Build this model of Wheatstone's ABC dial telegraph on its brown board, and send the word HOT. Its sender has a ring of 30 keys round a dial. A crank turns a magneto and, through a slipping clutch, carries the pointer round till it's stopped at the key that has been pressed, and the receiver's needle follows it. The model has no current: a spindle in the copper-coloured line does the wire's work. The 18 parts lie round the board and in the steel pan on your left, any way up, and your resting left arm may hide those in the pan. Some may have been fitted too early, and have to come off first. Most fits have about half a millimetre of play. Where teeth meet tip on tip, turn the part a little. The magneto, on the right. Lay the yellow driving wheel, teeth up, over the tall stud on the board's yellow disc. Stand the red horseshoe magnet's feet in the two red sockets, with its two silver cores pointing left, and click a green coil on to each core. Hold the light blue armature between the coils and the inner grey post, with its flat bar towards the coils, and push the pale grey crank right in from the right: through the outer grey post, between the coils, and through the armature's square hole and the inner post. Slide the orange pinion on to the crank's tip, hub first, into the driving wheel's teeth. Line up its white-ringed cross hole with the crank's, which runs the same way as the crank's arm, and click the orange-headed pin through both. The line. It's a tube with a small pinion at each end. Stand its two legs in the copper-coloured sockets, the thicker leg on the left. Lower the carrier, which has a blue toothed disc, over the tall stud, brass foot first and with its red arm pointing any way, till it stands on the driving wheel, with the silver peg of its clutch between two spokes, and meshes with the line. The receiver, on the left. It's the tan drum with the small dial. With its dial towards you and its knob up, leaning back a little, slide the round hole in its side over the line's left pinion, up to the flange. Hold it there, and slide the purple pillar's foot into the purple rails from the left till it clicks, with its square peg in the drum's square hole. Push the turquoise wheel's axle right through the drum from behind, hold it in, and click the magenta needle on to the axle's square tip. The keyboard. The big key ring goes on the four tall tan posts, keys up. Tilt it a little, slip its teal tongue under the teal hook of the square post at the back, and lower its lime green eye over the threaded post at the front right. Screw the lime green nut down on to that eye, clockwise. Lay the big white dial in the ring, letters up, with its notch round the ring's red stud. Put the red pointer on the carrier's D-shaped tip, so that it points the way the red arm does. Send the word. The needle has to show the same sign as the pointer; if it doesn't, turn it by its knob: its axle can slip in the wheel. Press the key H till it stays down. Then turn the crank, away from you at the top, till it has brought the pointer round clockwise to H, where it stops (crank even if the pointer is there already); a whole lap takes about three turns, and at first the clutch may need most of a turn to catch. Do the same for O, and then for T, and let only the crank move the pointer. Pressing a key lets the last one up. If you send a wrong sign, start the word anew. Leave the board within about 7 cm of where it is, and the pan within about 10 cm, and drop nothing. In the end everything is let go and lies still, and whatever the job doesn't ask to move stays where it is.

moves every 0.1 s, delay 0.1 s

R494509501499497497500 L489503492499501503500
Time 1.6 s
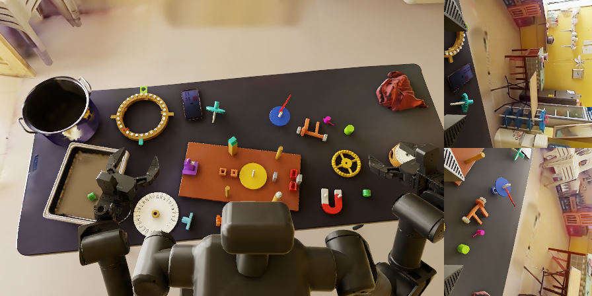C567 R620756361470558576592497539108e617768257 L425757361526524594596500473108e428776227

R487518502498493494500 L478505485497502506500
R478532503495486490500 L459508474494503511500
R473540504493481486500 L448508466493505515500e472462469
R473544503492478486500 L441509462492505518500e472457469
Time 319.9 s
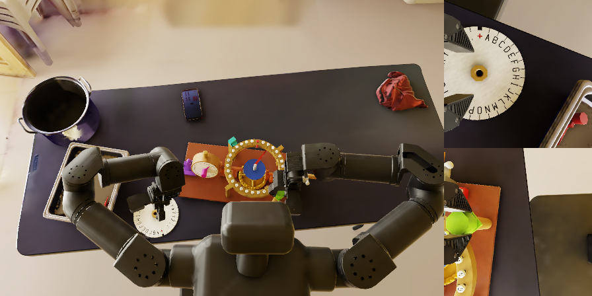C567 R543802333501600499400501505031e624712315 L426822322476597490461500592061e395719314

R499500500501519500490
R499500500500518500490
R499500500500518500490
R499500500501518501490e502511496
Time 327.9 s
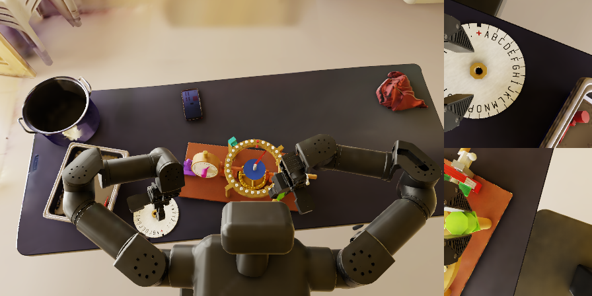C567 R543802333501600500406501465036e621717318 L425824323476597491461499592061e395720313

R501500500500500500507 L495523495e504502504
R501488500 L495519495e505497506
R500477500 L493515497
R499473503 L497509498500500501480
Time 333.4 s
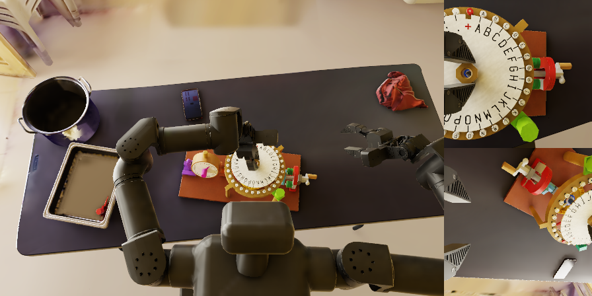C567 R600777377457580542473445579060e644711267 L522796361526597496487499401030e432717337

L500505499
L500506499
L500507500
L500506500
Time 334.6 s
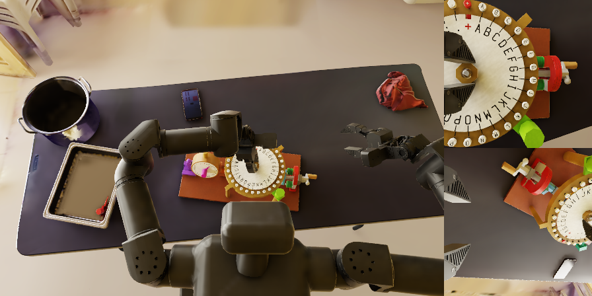C567 R600777377457580542473445579060e644711267 L522802360526597496487499401030e433720336

L500506500
L500504500
L500502500
hold
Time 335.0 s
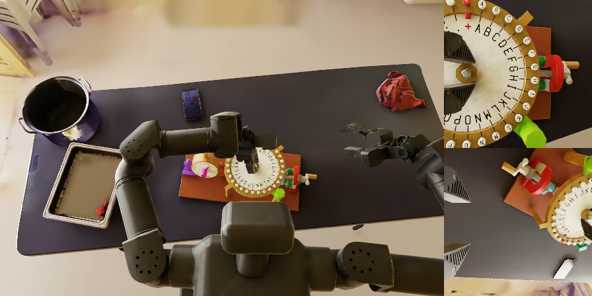C567 R600777377457580542473445579060e644711267 L522804360526597496487499401030e433721336

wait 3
L500501500500500500514
L500501500500500500511
L499501500500500500509
hold
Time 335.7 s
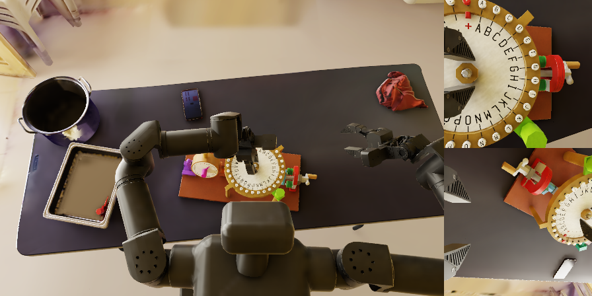C567 R600777377457580542473445579060e644711267 L522805360526597496487499401038e433721336

hold
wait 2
L498488500
L496477501
L491470501501497500500
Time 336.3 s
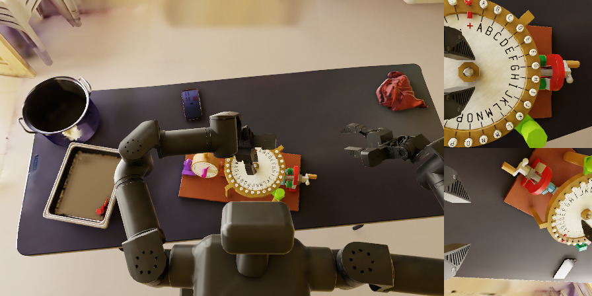C567 R600777377457580542473445579060e644711267 L521802360526597495487499401039e431720336

L485470499501494500500
L461479492502488499492
L439489486503482499492
L434499481502483499494
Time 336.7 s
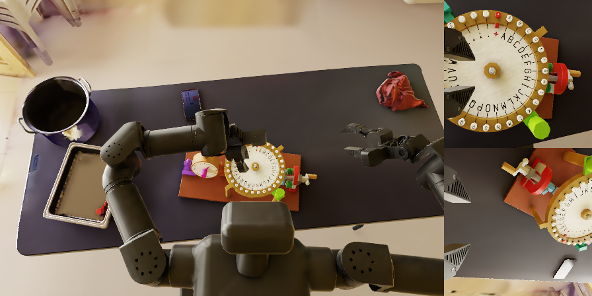C567 R600777377457580542473445579060e644711267 L508793358526597502502501400036e420718332

L441501481502487498500
L441504482502487498500
L441505482501487498500e445495447
L441506482501488497500e448488439
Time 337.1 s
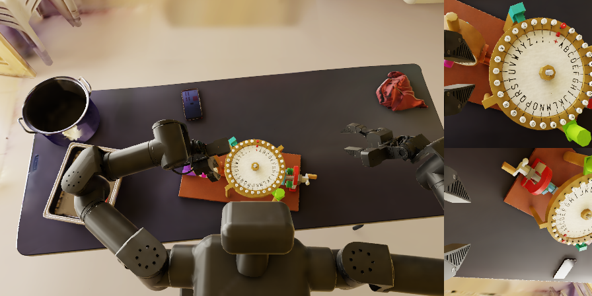C567 R600777377457580542473445579060e644711267 L482794350527596510523504403032e397724313

L439507484502488498500
L439509480501488498500
L440510479500488498500
L440510479500488498500
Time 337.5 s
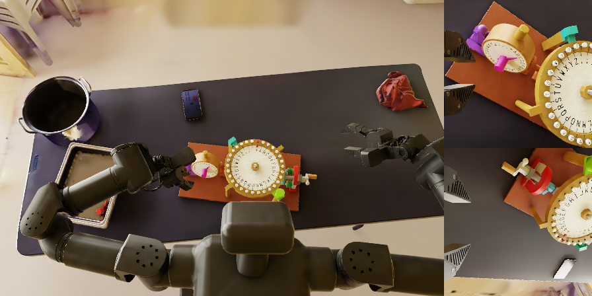C567 R600777377457580542473445579060e644711267 L457796344528594518541506409032e380718284

L441511480501488497500
L440512479500487496500
L440513478499487496500
L438513480500487497500e511467453
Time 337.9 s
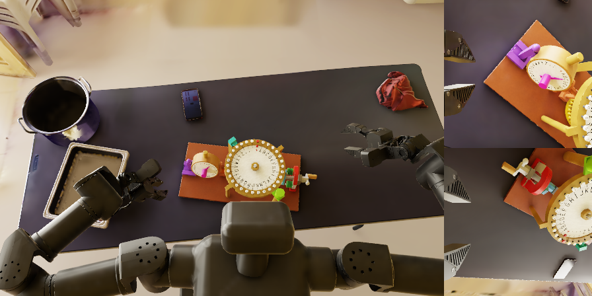C567 R600777377457580542473445579060e644711267 L432800336529592526556506417032e377709253

L438514481500487497500e512468464
L435515480499487497500
L437515480500487496500
L436515481500487495500
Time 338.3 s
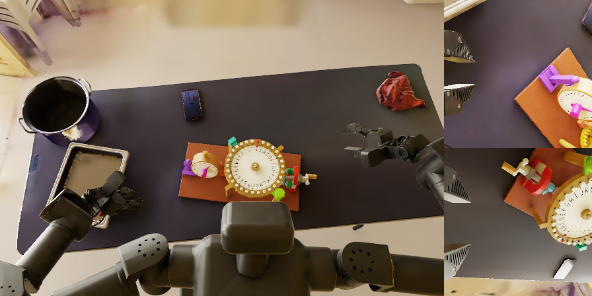C567 R600777377457580542473445579060e644711267 L408804329529590532570503428032e381700238

L436516482500487495500
L435516484501486495500e500502499
L437517483501485494500e497505504
L441520482500486495500
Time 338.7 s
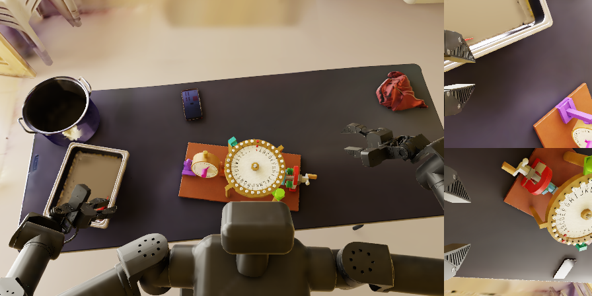C567 R600777377457580542473445579060e644711267 L383810322530587540582498443032e383700235

L446521484500487494500
L464517491500490495500
L478515495500492497500
L493507500500496498500
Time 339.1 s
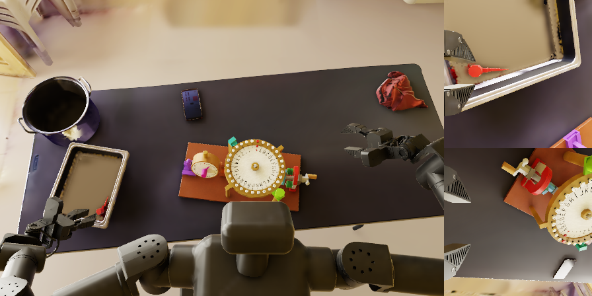C567 R600777377457580542473445579060e644711267 L365817317529584546590492457032e381706237

L498503499
hold
hold
L504509506
L508517511501500501500
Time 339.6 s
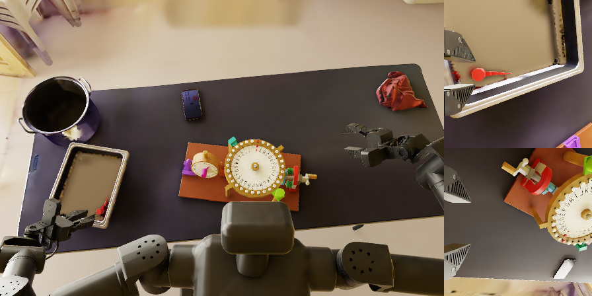C567 R600777377457580542473445579060e644711267 L364819316529584546591491459032e380707238

L510520512
L509520510
L506517509
L504515507
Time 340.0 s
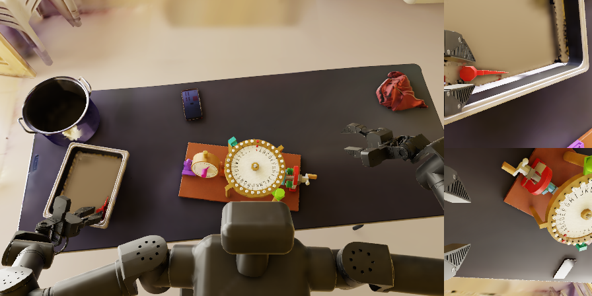C567 R600777377457580542473445579060e644711267 L368827321528584547591492459032e379711243

L502508504
L501503501
L499501500500499500468
L499500500500499500468
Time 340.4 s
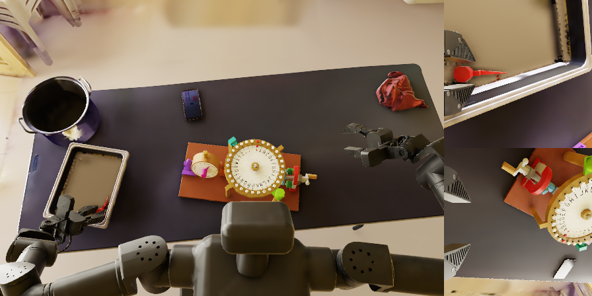C567 R600777377457580542473445579060e644711267 L368830323528584547591492459027e378713245

L500500500500500500478
L500500500500500500479
L500500500500500500479
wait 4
L500488500
L500476500
L505463504496502494490
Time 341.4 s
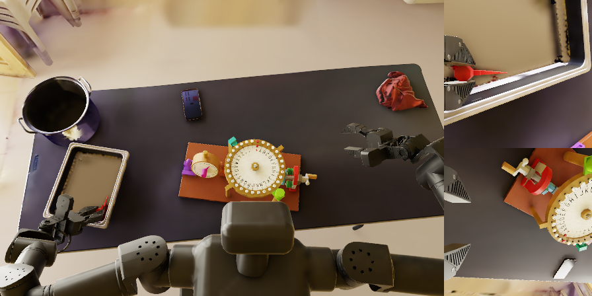C567 R600777377457580542473445579060e644711267 L368827322528584546591492460022e378712244

L511455506491505488490
L524451514491506486490
L536452516491506485490
L548458518493506487490
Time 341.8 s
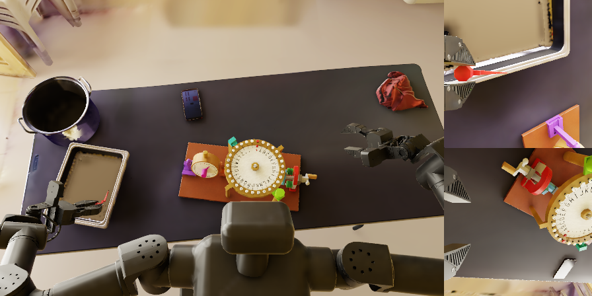C567 R600777377457580542473445579060e644711267 L376809324546582533585470456022e379707243

L553464519495505491490e499488509
L558469516497505493490e500488507
L559473514498505495490
L560476513498504496490
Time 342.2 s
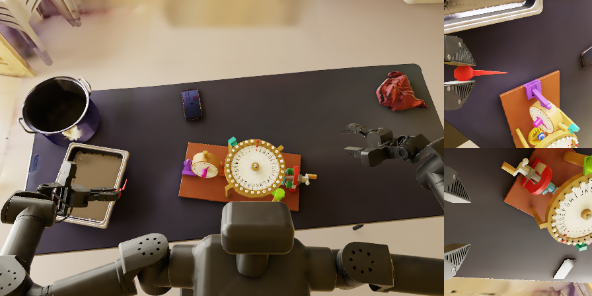C567 R600777377457580542473445579060e644711267 L398795332559577525577456454022e378703247

L561477514499503497490
L563478515500503498490
L563480514501504500490
L563482514501504501490
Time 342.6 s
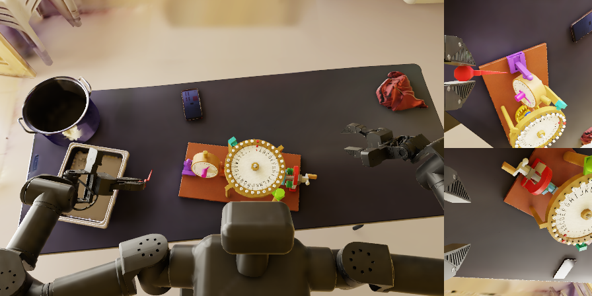C567 R600777377457580542473445579060e644711267 L422786339562576521574452453022e378704250

L563483514501503501490e497506526
L563485513501503502490e497509532
L563488511501503503490
L564489511501503504490
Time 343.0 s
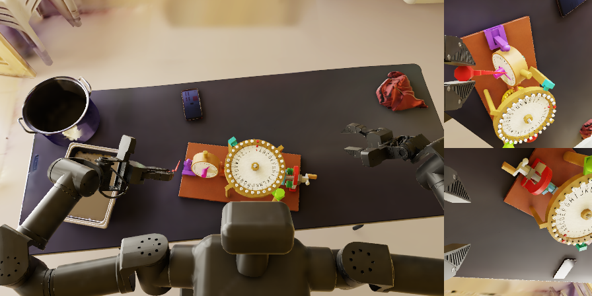C567 R600777377457580542473445579060e644711267 L448780345560577520575455451022e376709262

L563490512501503505490
L564491513502503505490
L564493514502503506490
L564497512501503508490
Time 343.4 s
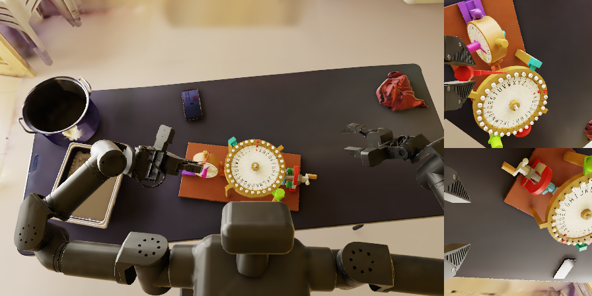C567 R600777377457580542473445579060e644711267 L474777351554582520577462448022e380721285

L564499511500503509490e546535569
L565504511500503511490e557528568
L565507511500502512490
L561516509499502516490
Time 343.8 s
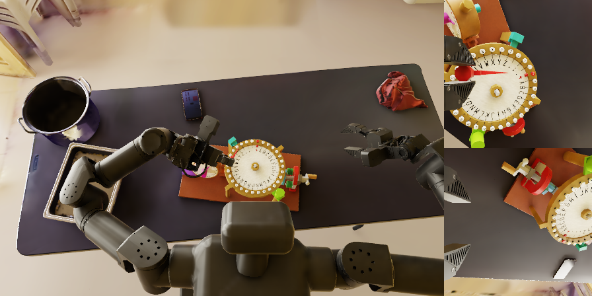C567 R600777377457580542473445579060e644711267 L500778357540590519580475446022e399733313

L557524508498503519490
L541531505497502519490
L526534504498501518490e557481524
L511530502499500511490e530483513
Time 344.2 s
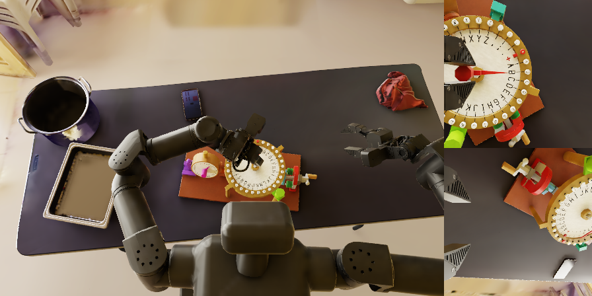C567 R600777377457580542473445579060e644711267 L521788360517597515582494443022e427732332

L501523502500500505490
L497513502
L500505499
L501501499
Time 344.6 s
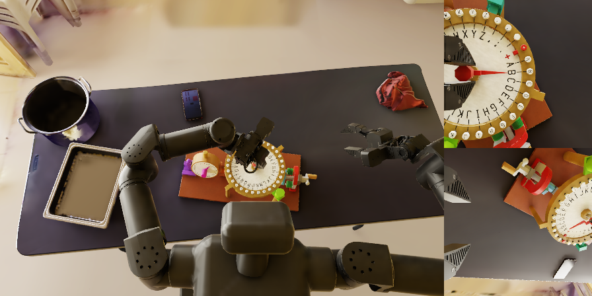C567 R600777377457580542473445579060e644711267 L522796361509599514583500444022e433729335

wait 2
L501501499499500497490
L501502498499500495490
L499501499
Le498493501
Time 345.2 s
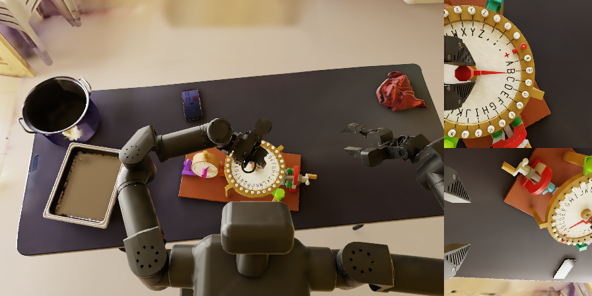C567 R600777377457580542473445579060e644711267 L522796361513598514583497444022e431730335

L500501499e500489502
L498502501
L499505500
L500505500
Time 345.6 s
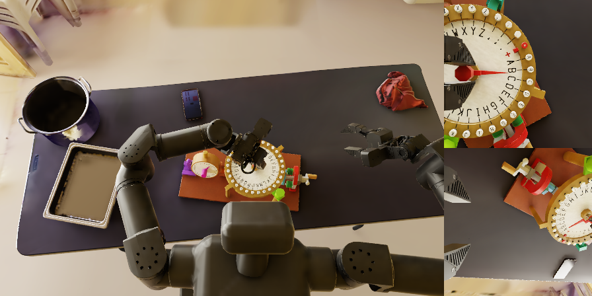C567 R600777377457580542473445579060e644711267 L522797361514598514582496443022e431728335

L500506499e501494501
L500507500e501493501
L499507501
L500507500
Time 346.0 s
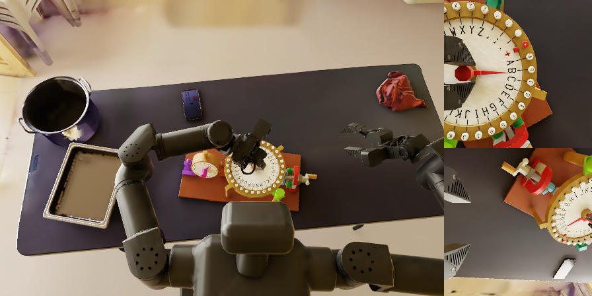C567 R600777377457580542473445579060e644711267 L522799361514598513582496443022e431727335

L500505500
L500504499
L500502499
L500502499
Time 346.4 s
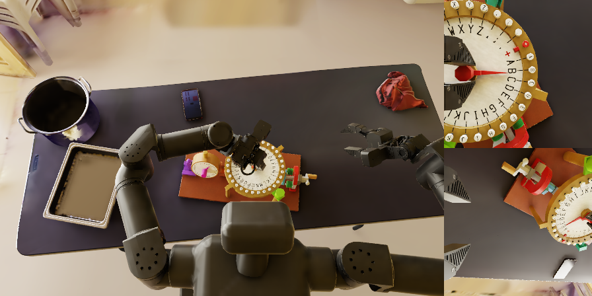C567 R600777377457580542473445579060e644711267 L522800361514598514582496443022e431728335

L500502500
L500502500
L499502499
L499502499
L499502500
hold
L500501500500500500514
L500500500500500500511
R497511496496501503485 L500500500500500500508
R495523491492503506485
R493538486484506511488 L499488498
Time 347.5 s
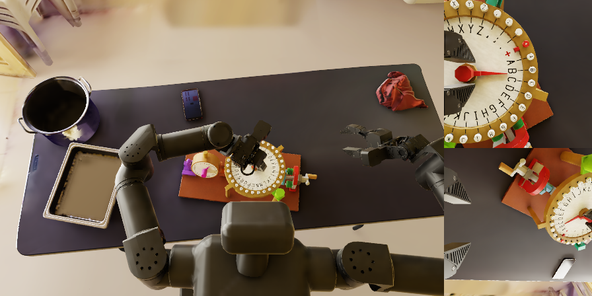C567 R599779376455580539475447581053e644712268 L522801361514598514582496443031e431727335

R492546483478509514495 L498477497
R493549482476510514500 L506472498501502497500
R493547482475509514500 L514473497502504495500
R493547482474509513500 L543483492504513487469e512499503
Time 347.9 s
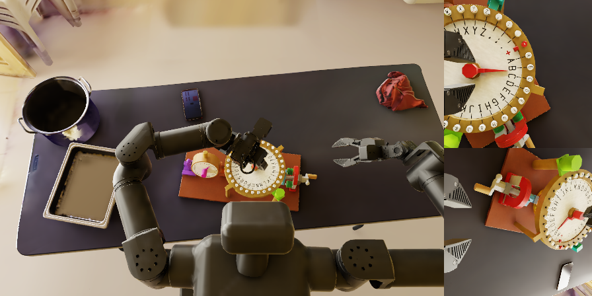C567 R596796370443579521495471596045e643715276 L523793359516598514581495442031e431725335

R493547483474509512500 L570491489506521480469e523513503
R493546482475508510500 L560504488505520481479
R493546483477507509500 L543511491505515484500
R495536486484504506500 L520518494502508492500
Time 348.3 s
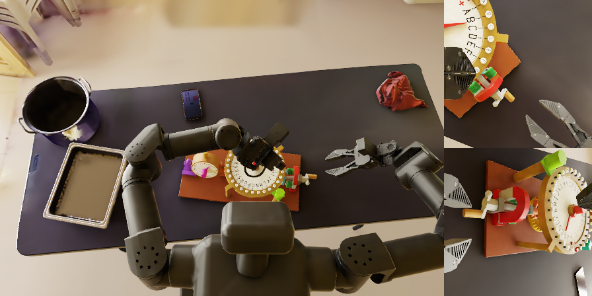C567 R592814363431572501509508599045e639721288 L546791358543589515561484422000e436729336

R497527489490502503500e493518510 L507519493500503497500
R499512495495501501500e497511502 L500512499
R499504498 L499504497
L501499499
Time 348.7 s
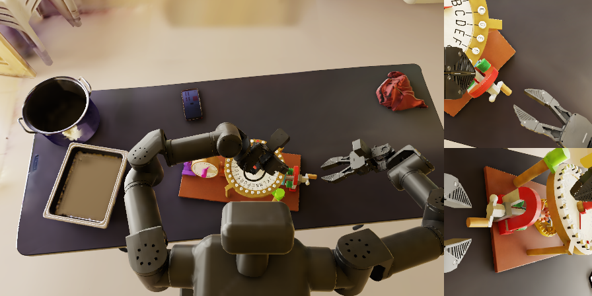C567 R591822360428569493512521597045e636727293 L549797356548586514556482419000e436735334

hold
hold
R494507500 L501502501
R487514499 L501504501
R483517498 L501507500
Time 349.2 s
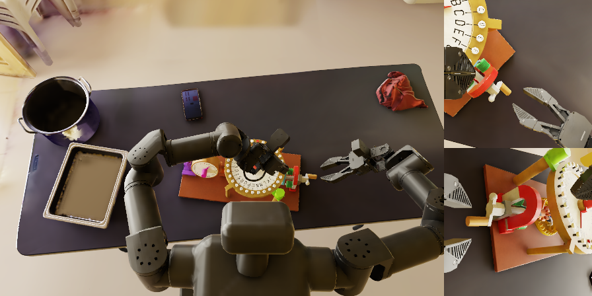C567 R590824360428569494512521597045e636728293 L550798356548586515556482419000e436735334

R483516497 L501508499
R485514498 L500509499
R487512498 L500508499
R493507498501500500483 L500508499
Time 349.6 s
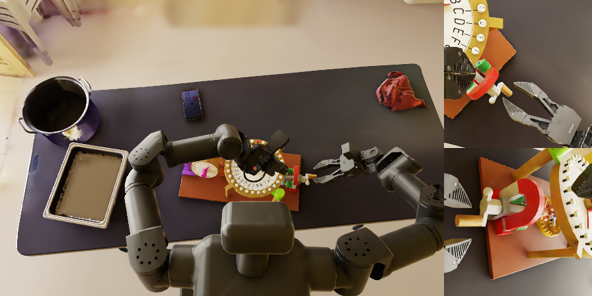C567 R583830359428569493512521597045e634730295 L550800356549586515556482419000e436737334

R498503499501500500483 L500509499
R501501499500500500472 L499506499
R501500499500500500480 L499503499
R501500499500500500487 L499500499
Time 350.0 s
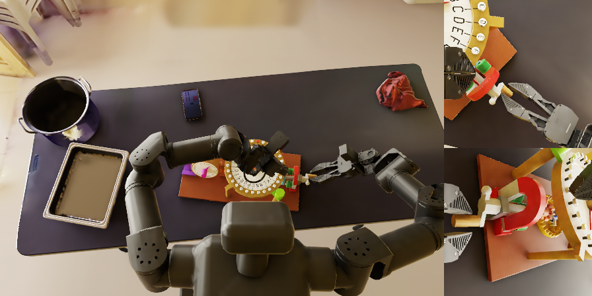C567 R582831359428569494512521597023e634731296 L550802357549586515556482419000e437737334

R501500501500501500495 L499497499
R501500502 L499491499
R501500502 L499485500
R501500502 L500483502
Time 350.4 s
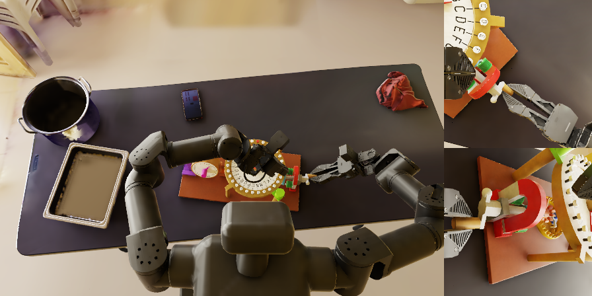C567 R582831358428569493511521597017e634731296 L550800356548586514556481419000e437737334

R501500502500500500506 L500484502
R501500502 L500489501
R501500502 L500492501
R501500502 L500496500
